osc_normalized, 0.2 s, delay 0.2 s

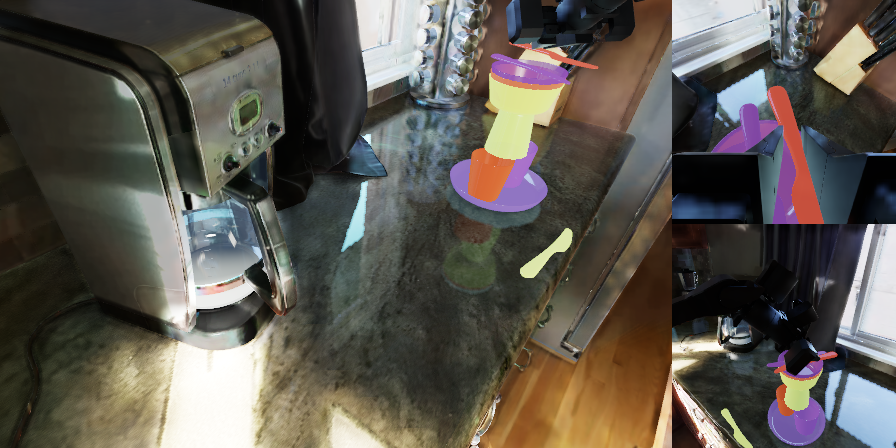R 404 -223 271, 56 -52 -64, -67 -74 2, 14. Camera 188 545 427, 52 -60 -60, -75 -66 2

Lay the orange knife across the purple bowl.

[0.002, 0.003, -0.024, 0.000, -0.001, 0.000, 0.77]
